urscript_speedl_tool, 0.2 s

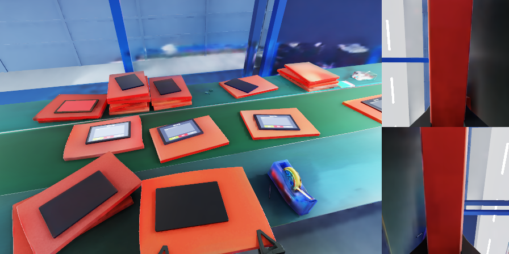R 220 660 269, -30 2 96, 0 -100 2, 17. L -84 659 222, 6 3 100, 0 100 -3, 16. Base. Camera 750, -1 62 79, 100 1 0

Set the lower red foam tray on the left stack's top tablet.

speedl(in_tool([-0.002, -0.005, -0.005, 0.01, 0.02, -0.02]), a=5) # right
rq_move(254) # right
speedl(in_tool([-0.001, 0.004, -0.004, 0.00, 0.03, 0.00]), a=5) # left
rq_move(255) # left
set_base([0.000, 0.000, 0.00])
